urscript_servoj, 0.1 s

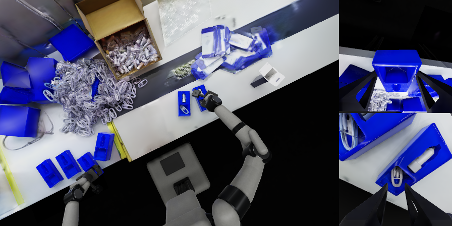R joints -37 57 -45 -84 14 56 -48, 436 -396 52, 0 1 -100, 62 -78 -1, 40. L joints -34 75 -58 -89 -87 -34 -14, 361 429 25, 25 5 -97, -20 98 0, 89. Camera 380 -109 1079, 10 -5 -99, -44 -90 0
servoj([-0.6412, 0.9941, -0.7770, -1.4638, 0.2367, 0.9850, -0.8369]) # right
rq_move(143) # right
servoj([-0.5908, 1.3042, -1.0081, -1.5538, -1.5157, -0.5907, -0.2383]) # left
rq_move(3) # left

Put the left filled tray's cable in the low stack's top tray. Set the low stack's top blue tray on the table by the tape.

servoj([-0.6270, 0.9812, -0.7725, -1.4480, 0.2260, 0.9672, -0.8266]) # right
rq_move(142) # right
